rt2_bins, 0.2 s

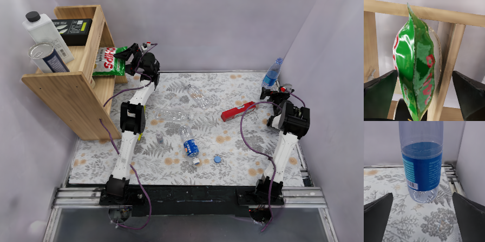R 577 -469 66, 99 -1 15, -1 -100 0, 89. L 609 352 245, 38 92 7, 11 3 -99, 86. Camera -167 29 961, 51 1 -86, 0 -100 -1

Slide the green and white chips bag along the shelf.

0 128 128 128 128 128 128 4 128 134 131 125 127 127 19
